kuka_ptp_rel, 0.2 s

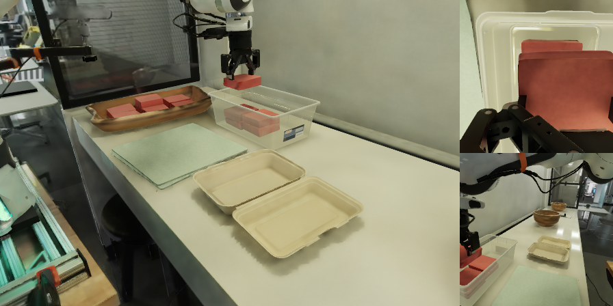R joints -23 55 45 -73 -40 113 119, 740 76 148, -1 0 -100, 100 -10 0, 78. Camera 25 -689 409, 58 68 -45, 75 -66 -5

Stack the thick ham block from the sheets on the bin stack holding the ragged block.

PTP_REL {A1 0.41, A2 1.36, A3 -0.67, A4 0.08, A5 -0.73, A6 1.33, A7 0.29}
GRIP(37.5)
